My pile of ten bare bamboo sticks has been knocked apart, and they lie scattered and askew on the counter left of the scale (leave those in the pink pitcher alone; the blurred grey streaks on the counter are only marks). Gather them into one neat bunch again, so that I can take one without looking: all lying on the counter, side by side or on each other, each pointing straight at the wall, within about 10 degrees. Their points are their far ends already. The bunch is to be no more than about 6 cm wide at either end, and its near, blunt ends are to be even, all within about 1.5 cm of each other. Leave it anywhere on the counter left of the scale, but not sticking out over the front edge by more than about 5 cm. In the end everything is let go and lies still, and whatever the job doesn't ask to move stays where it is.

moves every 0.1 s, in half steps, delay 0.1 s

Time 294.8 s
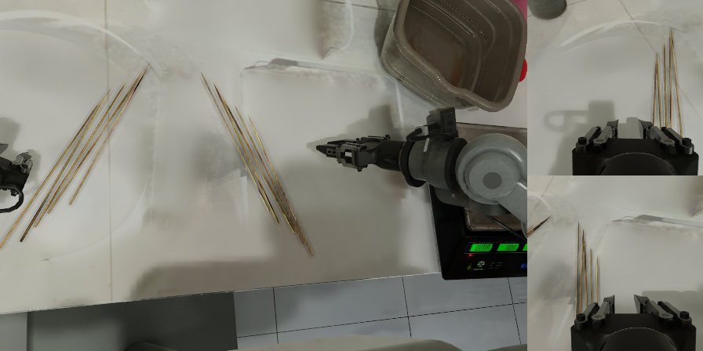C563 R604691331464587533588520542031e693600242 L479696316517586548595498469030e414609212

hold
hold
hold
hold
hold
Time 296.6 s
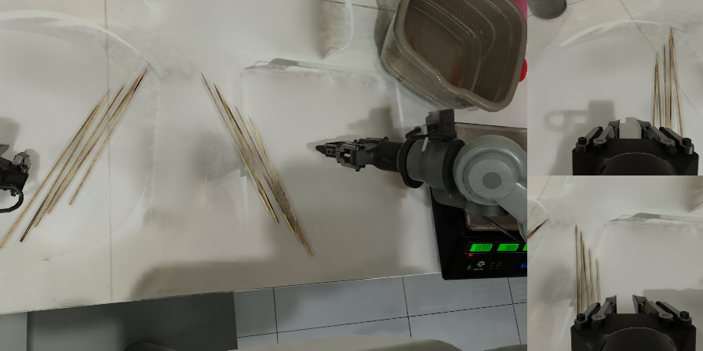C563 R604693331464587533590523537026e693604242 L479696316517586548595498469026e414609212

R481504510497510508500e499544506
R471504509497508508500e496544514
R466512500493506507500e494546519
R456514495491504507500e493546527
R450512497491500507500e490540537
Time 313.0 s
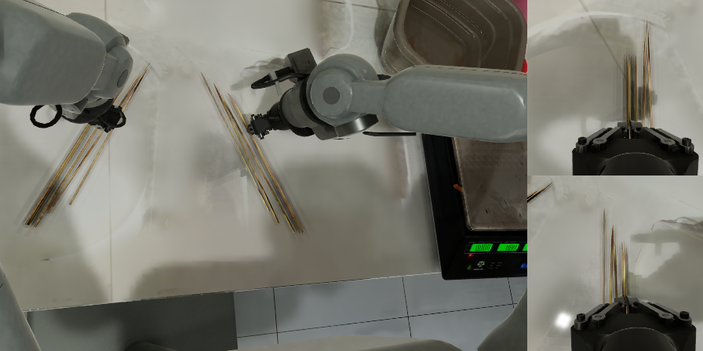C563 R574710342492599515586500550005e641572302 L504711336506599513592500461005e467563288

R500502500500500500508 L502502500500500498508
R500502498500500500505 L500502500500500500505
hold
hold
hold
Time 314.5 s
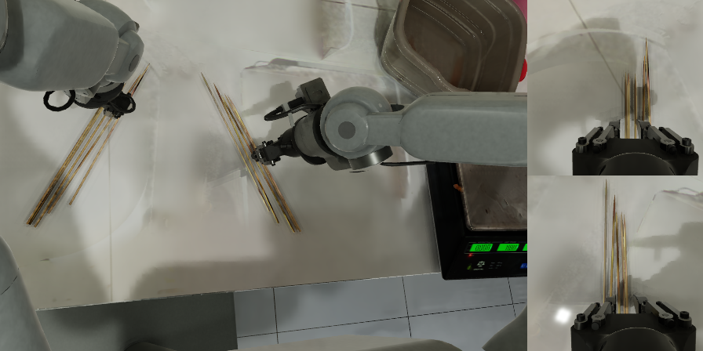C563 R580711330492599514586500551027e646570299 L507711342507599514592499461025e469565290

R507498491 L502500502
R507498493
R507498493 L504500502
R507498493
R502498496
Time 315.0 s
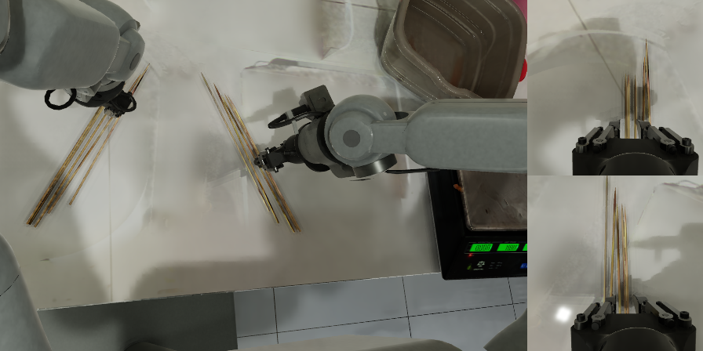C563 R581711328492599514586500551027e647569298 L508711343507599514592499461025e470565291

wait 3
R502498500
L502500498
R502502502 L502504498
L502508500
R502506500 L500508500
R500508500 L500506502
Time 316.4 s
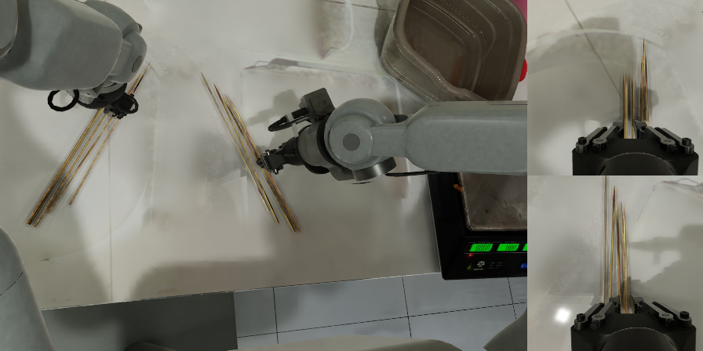C563 R582712328492599515586500551013e647570298 L509713343507599514592499460012e470566292

R502502500500500500493 L498502500500498500493
R500494502500500500493 L500494502500500500493
R498484504500500500493 L502484504500500500493
R479486526500506500493 L515486524500504500493
R461492546500512500493 L532492542502506500493
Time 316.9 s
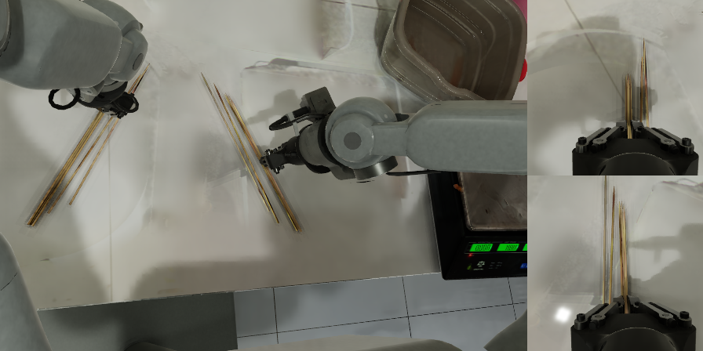C563 R581711328492599514587500550008e647570298 L509712343507599513592499460008e470567292

R468498539500508500493 L526496537
R482500518 L512498517
R494502503500500500514 L501500506500500500514
R496500502500500500508 L502500502500502500508
R498500500500500500505 L500498502500500500505
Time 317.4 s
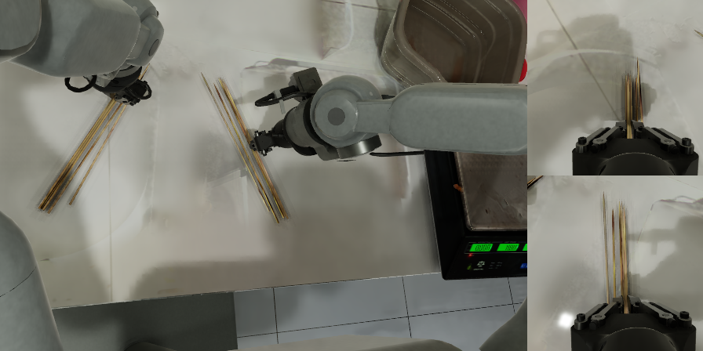C563 R577710334493599515589500545012e642570301 L513711349507599514591500458012e473568294

hold
hold
hold
R483500526500500500514 L490498479500500500514
R471500547500500500514 L481500458500500500514
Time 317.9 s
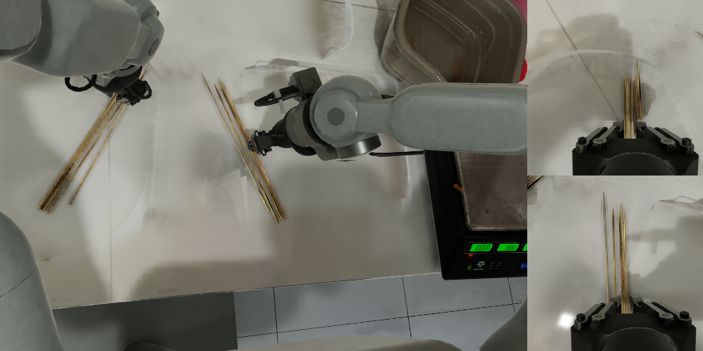C563 R576710335493599515589500545017e642570301 L513711348507599514591499458017e473567293

R468498555500500500511e478520520 L477500449498500500511
R478500538e488520515 L486500460
R485502523 L487500468
R491502511 L487500470
R493500507 L487500470
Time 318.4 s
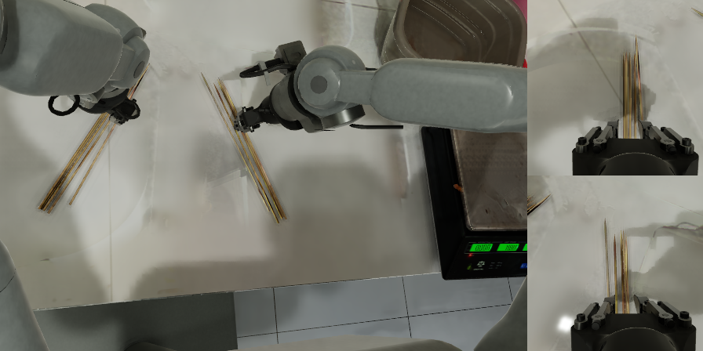C563 R571710344493599515589499545029e637573305 L509711339507599513591499458029e468565290

R495500506 L490498477
R496500504 L492500481
R496500504 L494500485
R496500504 L494500485
R496500504 L493498487
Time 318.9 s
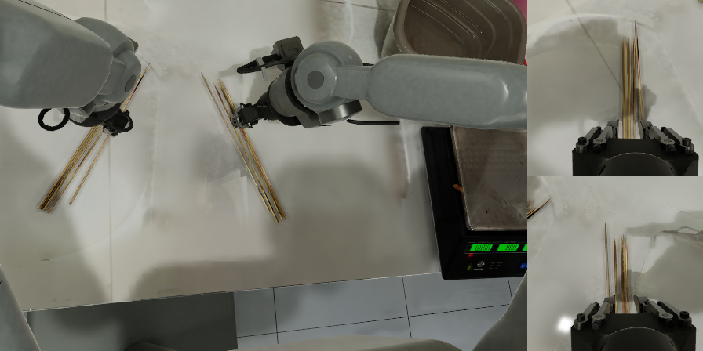C563 R570710345493599515589499545029e636573305 L507711335507599513591499458029e466564288

R496500502 L493500487
R496500502 L493500489
L495500491
L498498496
hold
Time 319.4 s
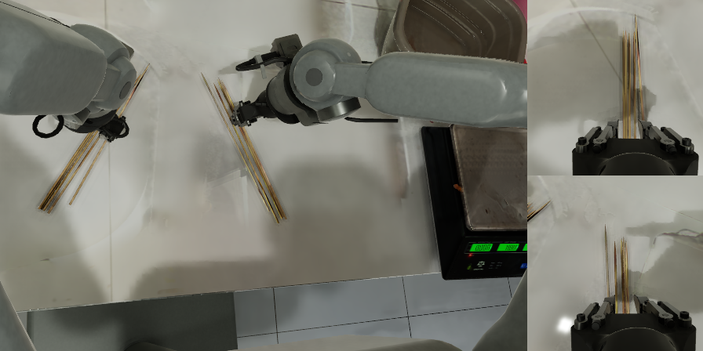C563 R570710346493599515589499545029e636574305 L506711333507599513591499458029e465563287

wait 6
R498500500
R498504500 L500504500
R498510500 L500508500
R500510500 L498510500
R500508500 L498510500
R502506502 L500506502
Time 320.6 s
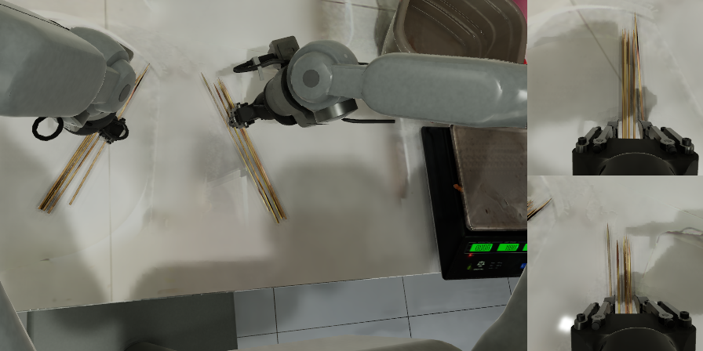C563 R569712346493599514589500545029e635574306 L506712332507599513591499458029e465563288

R502506502 L500506502
R502506500502500500470 L500504502500500500470
R502506500500500500470 L500504502500502500470
R504506496498500500481 L500504502500502500481
R504504496500500498489 L500504500500500500490
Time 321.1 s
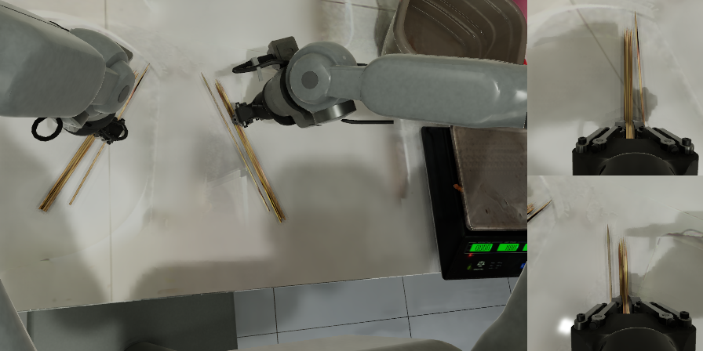C563 R569712346492599515589500546011e635575306 L506713332507599513590499457011e465564288

R502494498500500498489 L502494502500498500490
R502486500500500500489e509498495 L504486504500498500490
R486486519500496500490e496504504 L516486522500494500490
R470492535 L530494539502490500490
R472496531 L524498535502492500490
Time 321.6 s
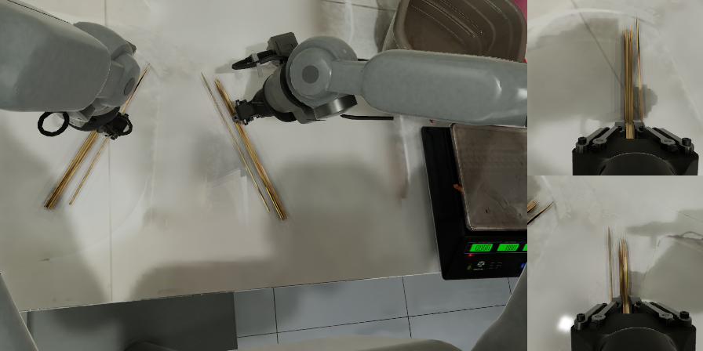C563 R567710349493599515588500547011e635575306 L509711336507599514592499462011e466563288

R484500514500498500490 L512500517
R493500505500498500514 L503500506500498502514
R498500504500498500508 L504500502500500500508
R498498502500498500505 L504500500500500500506e492508501
Le490508499
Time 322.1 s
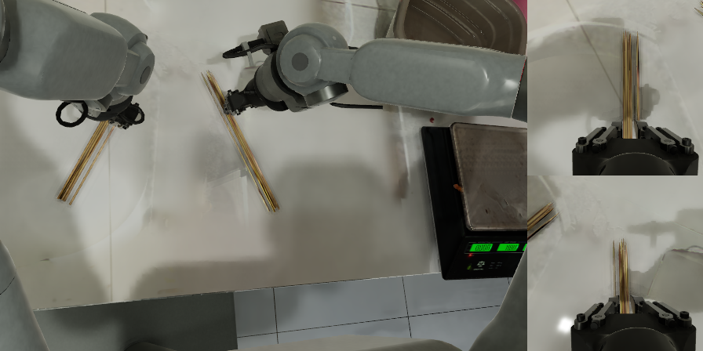C563 R565711351493599514588500548019e632576308 L510711338506599514593500464019e469564290

hold
hold
R511498473502500500520 L502500496500502500520
R522498448502500500520 L502500496500500500520
R528500445498500500514 L503500494498500500514
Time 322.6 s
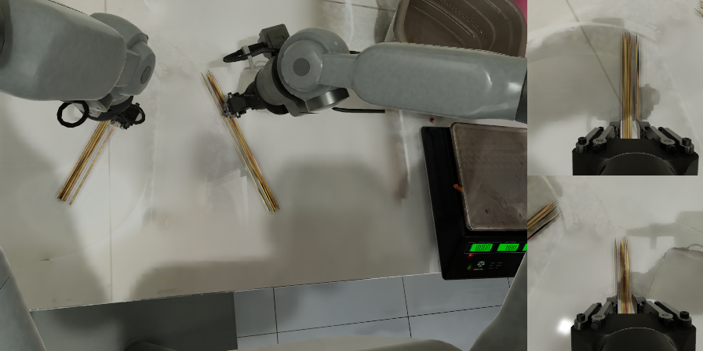C563 R565710348492599515588500548029e633575307 L510711338506599514593500464029e468565290

R525500456 L503500494
R522500464 L504500496
R520500464 L504500496
R514500479 L504500496
R507502493 L502504496e488510501
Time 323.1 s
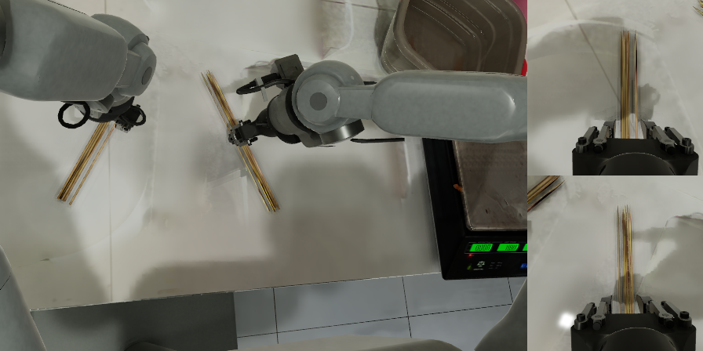C563 R570711337492599514588500548037e639574304 L511711337506599513593499464038e468565290

R504506500 L502506498e488512501
R504508500 L502508498
R504510498e508514503 L502508500
R504508500e508514503 L500506502
R502506500 L500504502
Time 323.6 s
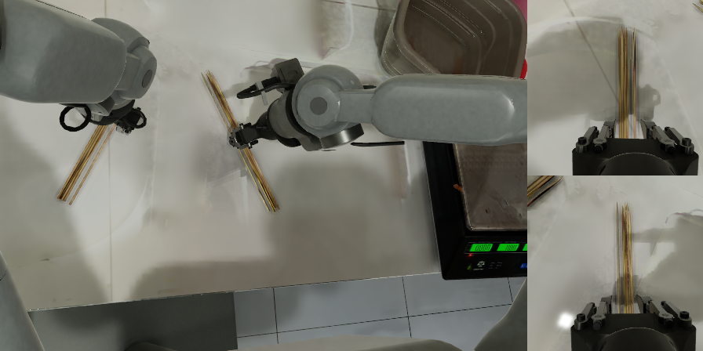C563 R570712337492599515588500548037e640575304 L511712337506599513593499464038e467567290

R502506500500500500462 L500504502502500500462
R504506498500500500462 L500504500502500500462
R502506496500502500474 L498504498500500500474
R502504496500502500486 L498502496500500500486
R502488496498500500486 L498486496500500500486
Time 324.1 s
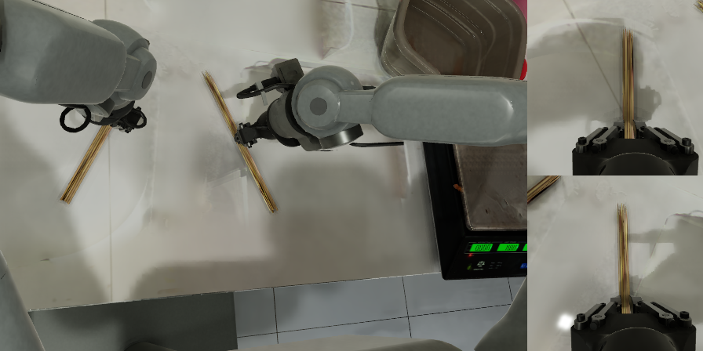C563 R570712338492599515588500548014e640576304 L511713338506599514593499464014e466567290

R502474496498500500486 L498472496500500502487
R502476500 L500476502
R500488502 L502490502
hold
hold
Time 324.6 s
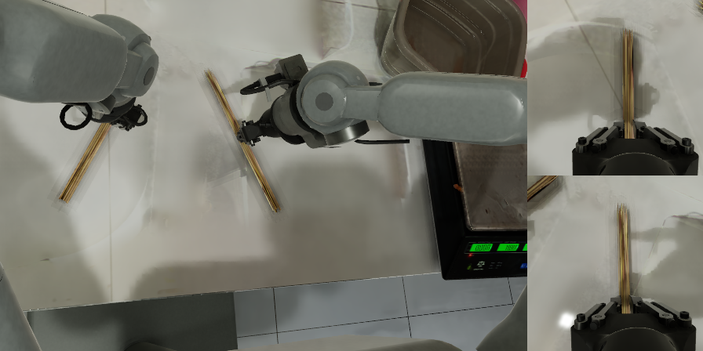C563 R570709337492599514588500548014e641574304 L511709337506599514593500464014e466565289

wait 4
R484502498500512500490
R468504497500524500490
R452508495500530500490
R448510496500532498490e472552531
R446512494500532498490e508614535
R439514487498534504490
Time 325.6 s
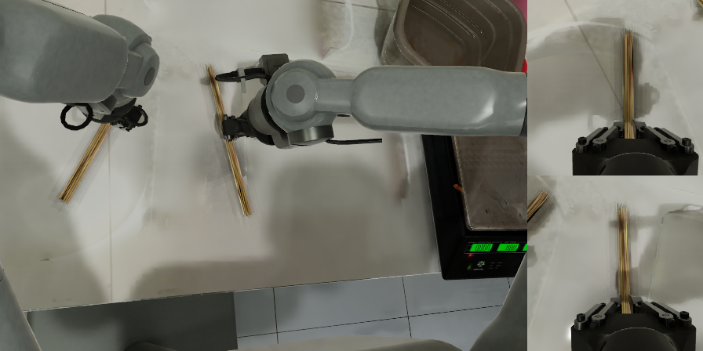C563 R563709337498598517597497525014e635580308 L511709337506599514593500464014e466565289

R453520485495526506490
R469520491498516504490e499574512
R486512496500508502514e508558505
R492506495498502502511
R500484498498500500509
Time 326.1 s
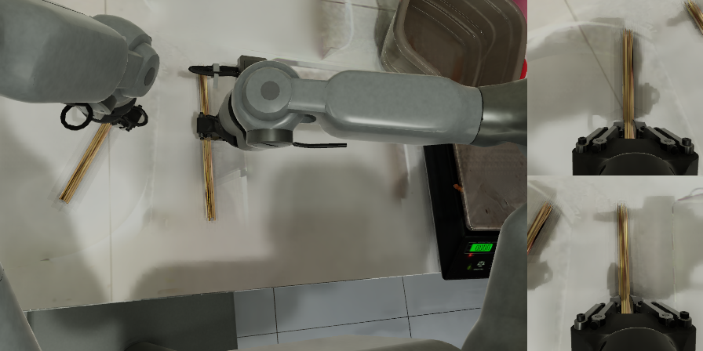C563 R555712335499599517600499510019e638600311 L511709337506599514593500464014e466565289

R502464500e519520494
R525456507502500504509e553522478 L522500498500490500490
R546464503499502508509 L545500495500480500490
R562470505499504506507 L557500492500482498490
R563466509499502508511 L553502490498482498490e492534515
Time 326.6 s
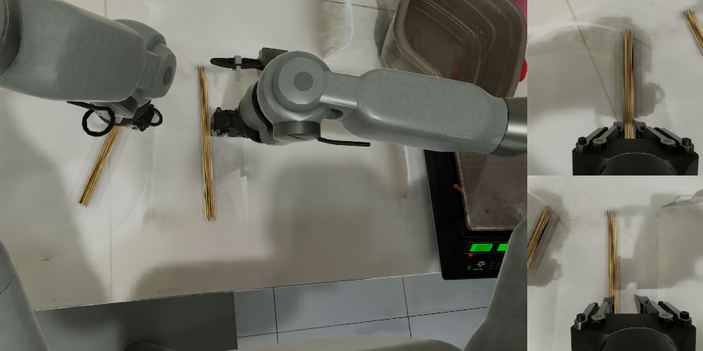C563 R563703336497599516599502510033e649602306 L518709337504599515597500474014e469566291

R567468509499502508509e584508447 L553502492498480500490e482546516
R567470511501504506506e576512446 L557502492500480498490
R566476507499504508511 L559500496502480498490
R568478505499502508510 L555500494500480500490e446610518
R565478509499502506507 L555504492498480496490e444626516
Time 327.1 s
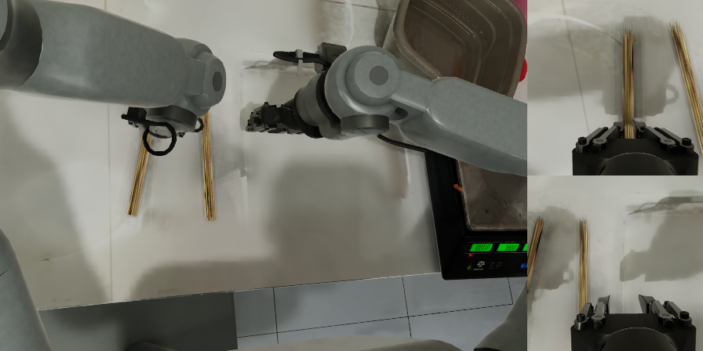C563 R577697337491598515599507510046e664602295 L528708335500599516600501491014e467575294

R542486507 L540502498499488494490
R532490505502504504509 L532502500500490498490
R530492503501502506509 L524500501500488500490e495554508
R534494504500502504507 L529502495498490498490e495558508
R528494505 L522502500500492498490
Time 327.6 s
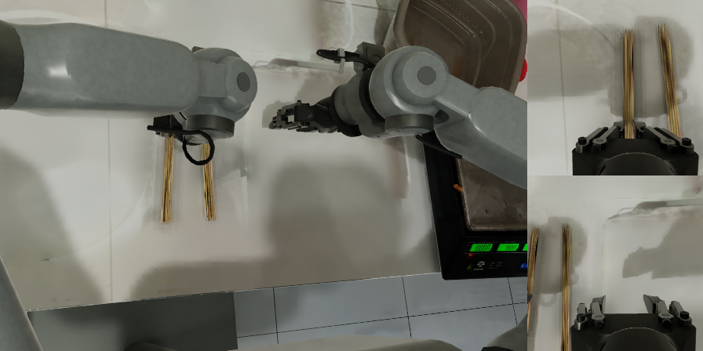C563 R587694338488598515599511510058e674602285 L537708333500599515600500502014e461594297

R520496504500500502500 L518502502500494500490
R518496504 L514502500500494500490e496546502
R516496504 L512504499e488554499
R512496503500502502500 L510504497500496498490
R512498503 L510502501500496498490
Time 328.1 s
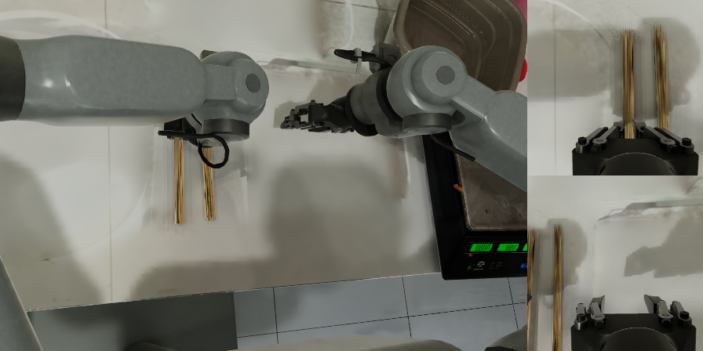C563 R591693338487598515599512510060e677603281 L540708333499599515600500507014e460604298

R512498503 L508502501500496500490e498534500
R511498505502500502500 L508502499500496500490e500540500
R506498505 L508504499
L502502502
hold
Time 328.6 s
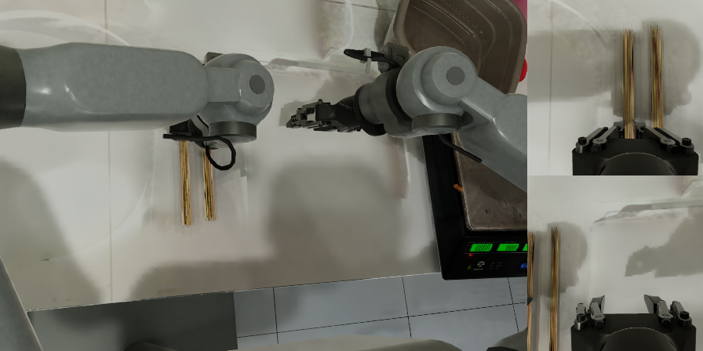C563 R594692339486598515599513510060e679603279 L542708333499599515600499509014e460609298

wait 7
L515502510
L526504517
L525502513
L515510508
L514516504498502500490e512524503
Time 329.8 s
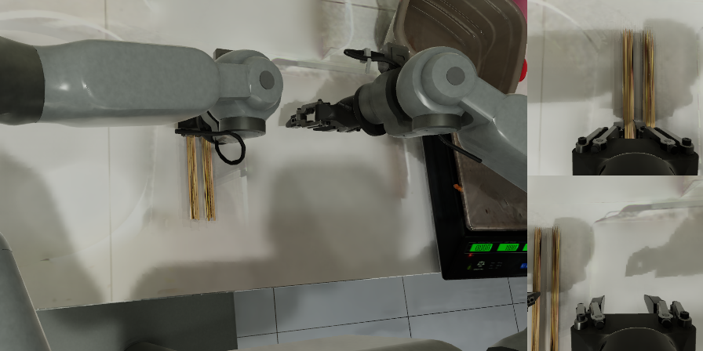C563 R593692339485598515599513510060e679603279 L545709336499599516600499510014e463610299

L512514501e508524503
L512506501500502500538
L514500502500502500538
L516502500500500500531
L514502500500500500512
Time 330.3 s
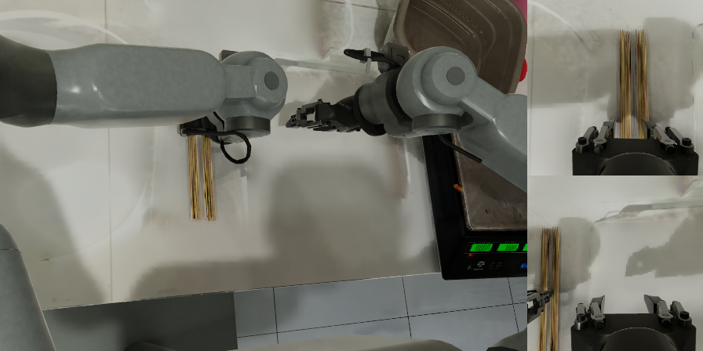C563 R593692339485598515599513510060e679603279 L548711337499599515600499509049e466613300

L514502498
L508500499
L504504498
L502506498
L502504498500500500484
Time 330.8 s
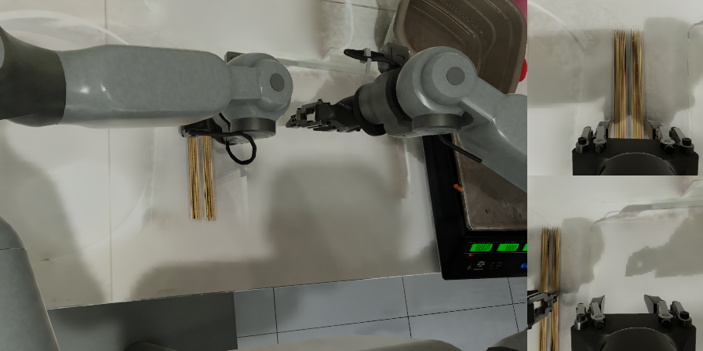C563 R593692339485598515599513510060e679603279 L550712336499599515600499509050e467614301

L502502498500500500484
L502500498500502500488
hold
hold
hold
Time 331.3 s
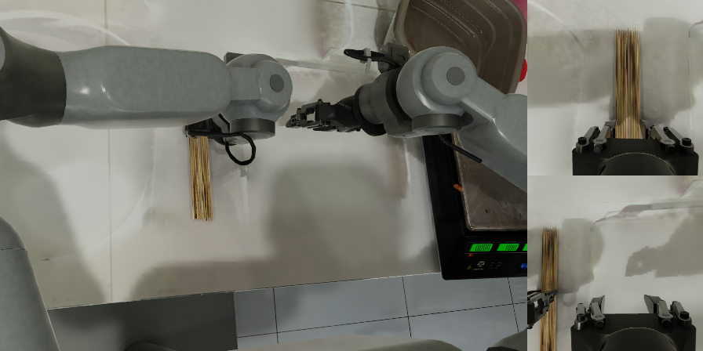C563 R593692339485598515599513510060e679603279 L550712336499599515600499509035e467613301

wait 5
L500478500500500500510
L500454500500500500510
L476438501501498494512
L450436499501498490507
L434442497501498488509
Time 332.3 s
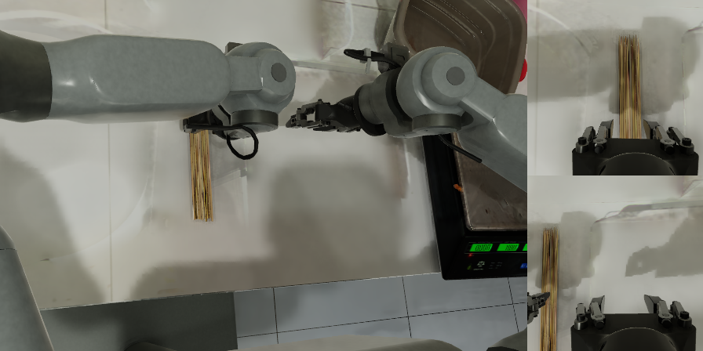C563 R593692339485598515599513510060e679603279 L547704336501599515600497508046e463610299

L439444491501500488507
L449462492501500490510
L466478496501500492507e454508465
L476488495e469514474
L480492496500500496500
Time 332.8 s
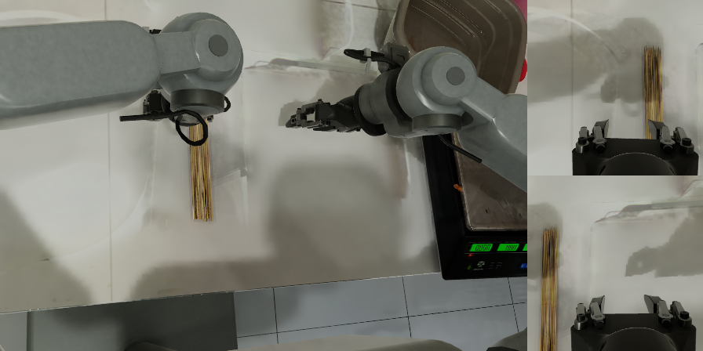C563 R593692339485598515599513510060e679603279 L534694335510598516599489509059e446606288

L486494496
L486496498
L490496499498500498500
L488496499
L488494501500498498500
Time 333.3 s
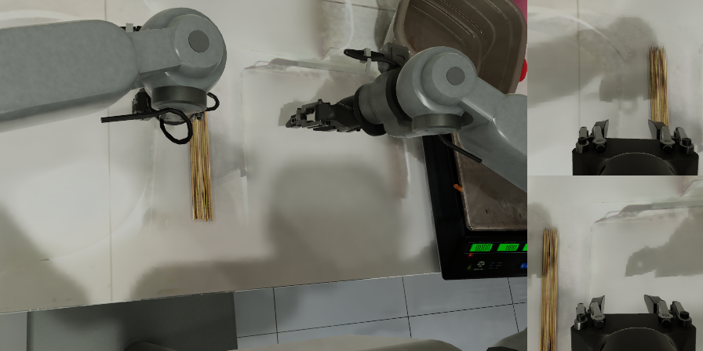C563 R593692339485598515599513510060e679603279 L531693334512598516599487508059e442607285

L490494501
L494496499
L496498500
hold
hold
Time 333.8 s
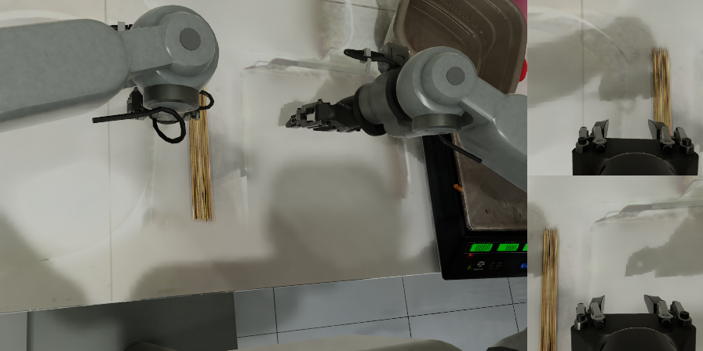C563 R593692339485598515599513510060e679603279 L529692334512598516599487508059e440607284

hold
hold
hold
hold
hold
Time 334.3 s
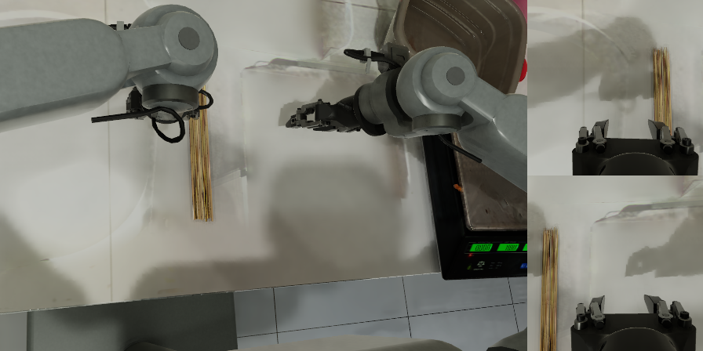C563 R593692339485598515599513510060e679603279 L529692334512598516599486509059e440607283

hold
hold
hold
hold
hold
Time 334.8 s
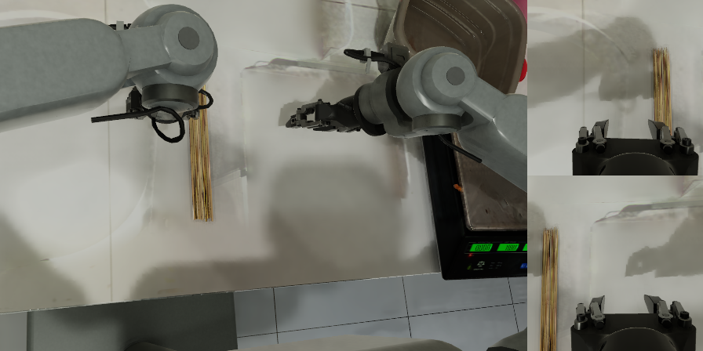C563 R593692339485598515599513510060e679603279 L529692334512598516599486509059e440607283

done
